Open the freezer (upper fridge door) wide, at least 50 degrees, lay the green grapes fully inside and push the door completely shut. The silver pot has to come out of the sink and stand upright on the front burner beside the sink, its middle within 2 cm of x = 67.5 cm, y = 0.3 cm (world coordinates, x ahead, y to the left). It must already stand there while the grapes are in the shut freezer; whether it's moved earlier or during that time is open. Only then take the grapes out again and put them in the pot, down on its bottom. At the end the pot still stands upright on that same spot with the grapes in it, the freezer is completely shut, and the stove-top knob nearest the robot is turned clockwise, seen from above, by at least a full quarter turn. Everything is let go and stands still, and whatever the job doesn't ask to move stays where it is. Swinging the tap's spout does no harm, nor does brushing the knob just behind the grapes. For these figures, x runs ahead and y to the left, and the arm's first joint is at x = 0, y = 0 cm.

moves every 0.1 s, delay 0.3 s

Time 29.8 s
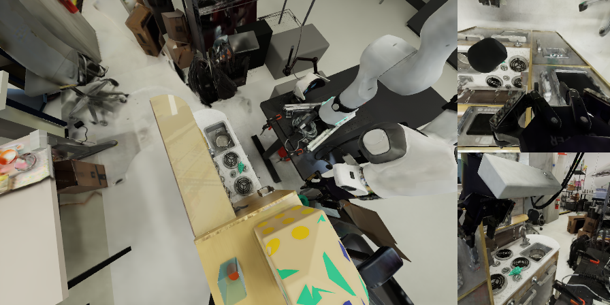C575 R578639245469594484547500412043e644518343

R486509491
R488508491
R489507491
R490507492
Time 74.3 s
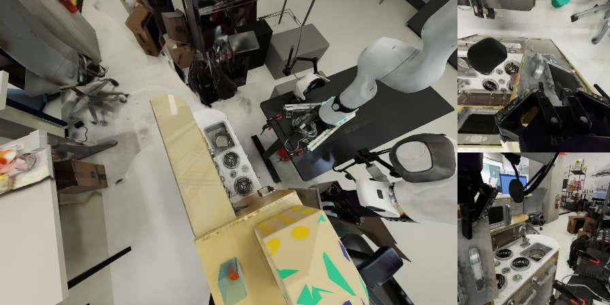C575 R586632236474596488547501412025e647518341

R478502495497499504500
R483504492497499502500
R485505490498499502500
R488506489
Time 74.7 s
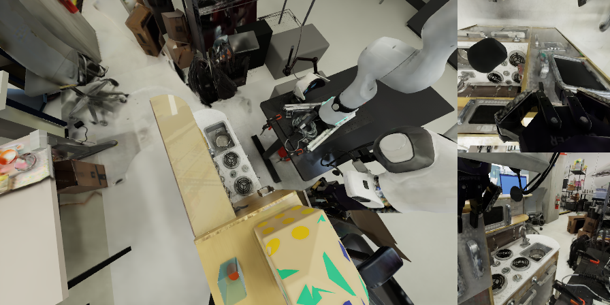C575 R576631239468594485545501411025e646518342

R487506488
R486505487498499501500
R484505486
R486504486
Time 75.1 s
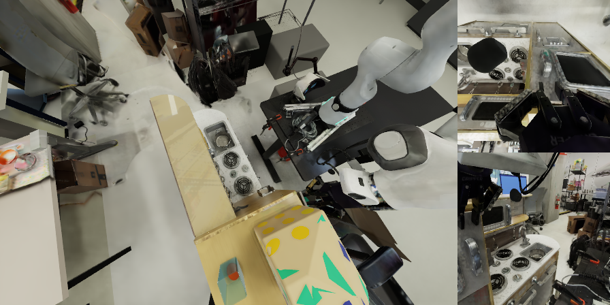C575 R572630240465592484543502410025e645519342

R486505485498498501500
R486504484
R485505484498498501500
R485504485499499501500
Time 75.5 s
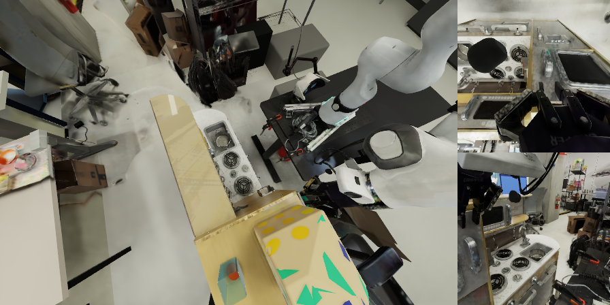C575 R569630240463592484543501410025e644519342

R488505485
R491505485
R493505485
R494504486
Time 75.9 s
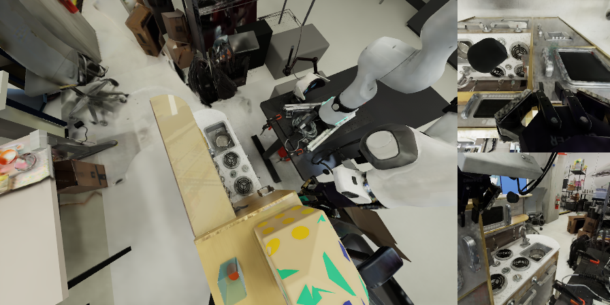C575 R567630240462591483542501409025e643519341

R494504486
R495504487
R496504490
R498502494
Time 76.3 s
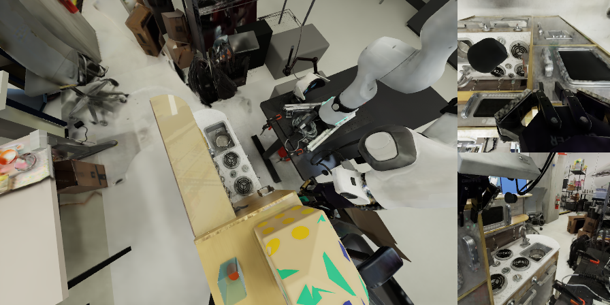C575 R566631239462591483542501409025e642520341

R496500497
R496498498
R495498499
R495498499
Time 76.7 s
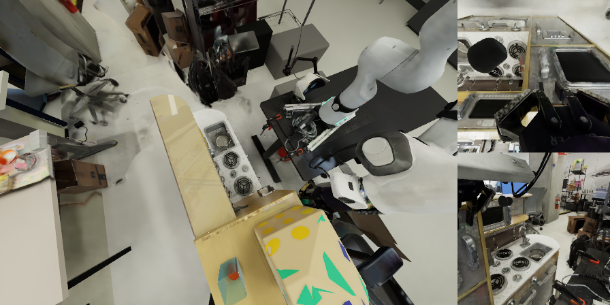C575 R566632236462591483543501410026e640521339

R505497510501494500500
R515497521503490499500
R525496532505486498500
R527496534504489498500
R529499543506485498500
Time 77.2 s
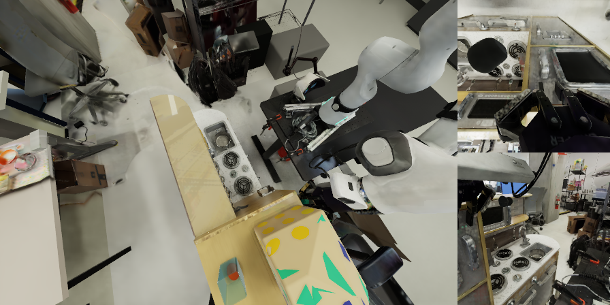C575 R566632236463591483545502411026e641520339

R529504550508481499500
R524504544506484499500
R514510544507483499500
R506516544508480500500
